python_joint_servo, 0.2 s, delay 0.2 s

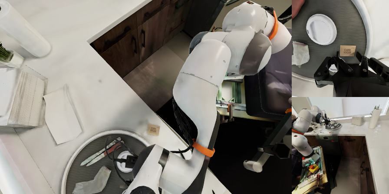R joints 40 57 34 -62 -28 119 -21, 389 702 41, -1 14 -99, -100 -2 0, 71. Camera 405 522 737, 4 -29 -96, -99 -15 0
arm.servo_j([0.700, 0.995, 0.591, -1.077, -0.486, 2.071, -0.360])
arm.gripper.move(0.071)

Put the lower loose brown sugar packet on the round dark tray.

arm.servo_j([0.597, 0.821, 0.626, -1.290, -0.456, 2.075, -0.344])
arm.gripper.move(0.072)
